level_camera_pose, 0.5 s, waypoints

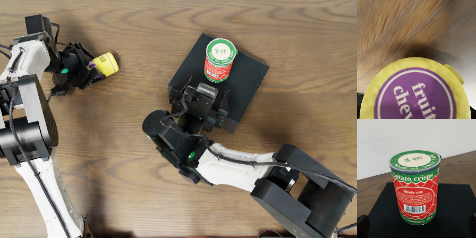R 67 752 343, 40 14 91, 91 2 -41, 89. L -223 879 457, 55 79 27, -51 6 86, 59. Camera 913, 0 94 33, 100 0 0
R517688336540514591591502459089 L444720364555579527449506586059

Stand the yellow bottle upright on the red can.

R510694321522509597597498478090 L456698366540587528474481595053
